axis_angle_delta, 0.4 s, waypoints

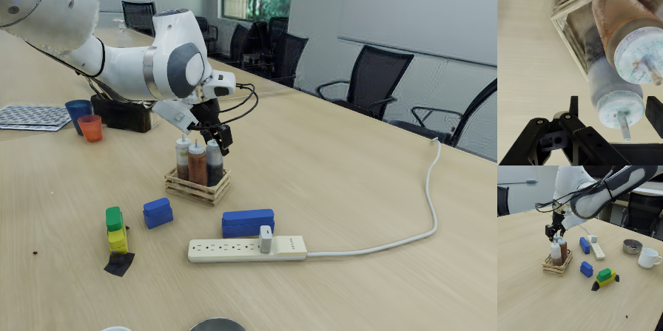R 803 249 143, 32 1 -95, 4 100 3, 68. Camera 371 -262 502, 63 57 -53, 70 -71 6

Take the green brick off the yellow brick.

position: -2.7 -0.2 8.1; rotation: -0.10 0.34 0.94 9.8; gripper: 6.8
